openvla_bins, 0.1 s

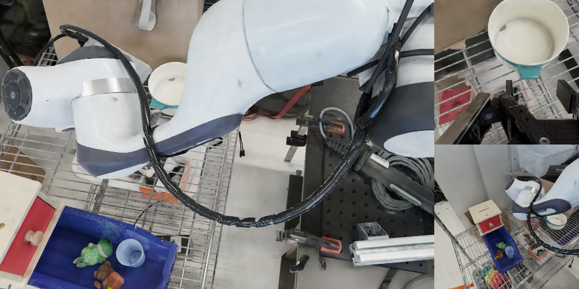R -159 -85 809, 31 -5 95, 84 49 -25, 56. Camera 772, 0 -45 -89

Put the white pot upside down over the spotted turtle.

130 128 133 127 129 128 162
